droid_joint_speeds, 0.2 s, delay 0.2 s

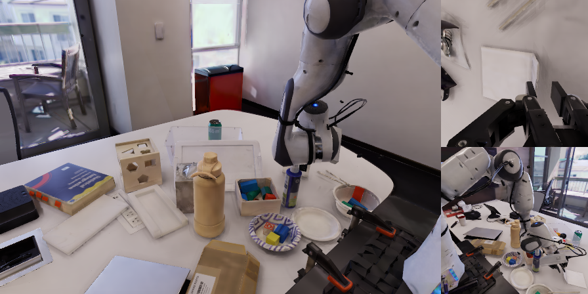R joints -9 57 -14 -121 29 201 -73, 499 -342 77, 23 -45 -86, -40 76 -50, 24. Camera 35 516 639, 65 -60 -47, -67 -75 2

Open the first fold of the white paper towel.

[0.00, 0.01, 0.01, 0.00, 0.00, 0.00, 0.00, 0.74]
